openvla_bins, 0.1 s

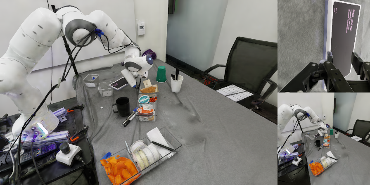R -105 -95 1163, -51 33 80, -56 -83 -2, 36. Camera 626, -6 -82 -57

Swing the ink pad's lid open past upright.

128 130 129 128 128 128 109
